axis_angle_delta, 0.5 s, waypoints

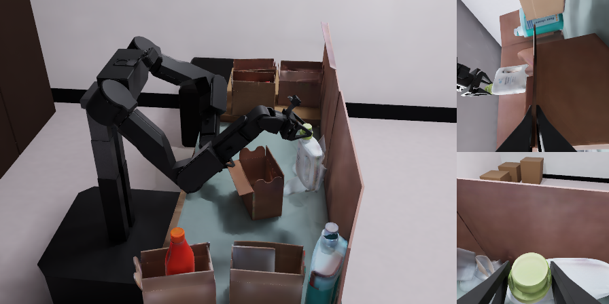R 662 -159 345, 90 22 -37, 23 -97 0, 45. L 400 -47 93, 70 -71 10, 21 8 -97, 3. Camera 542 -1551 1193, -9 82 -56, 99 10 0

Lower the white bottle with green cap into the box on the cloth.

right position: -8.8 5.0 0.2; rotation: -0.25 -0.80 0.54 0.7; gripper: 0.0
left position: -0.1 0.0 -0.1; rotation: -0.35 0.90 -0.26 0.2; gripper: 0.0
